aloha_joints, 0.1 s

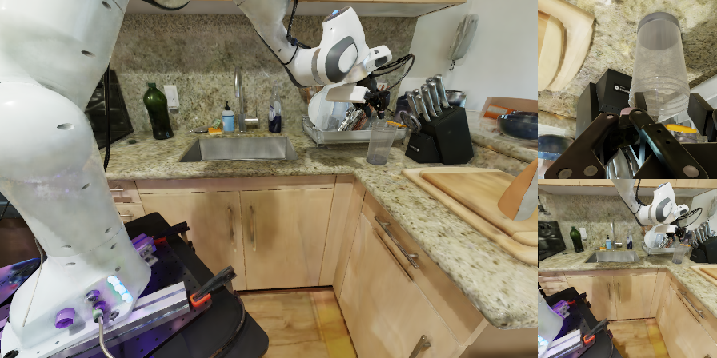R joints 2 31 -15 -94 1 164 3, 819 -156 201, 61 -21 -77, 24 97 -7, 45. Camera 26 -439 346, 62 63 -46, 71 -70 0
[0.042, 0.549, -0.255, -1.642, 0.019, 2.869, 0.052, 0.51]

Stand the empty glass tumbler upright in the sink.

[0.016, 0.688, -0.196, -1.401, 0.049, 2.797, 0.035, 0.52]
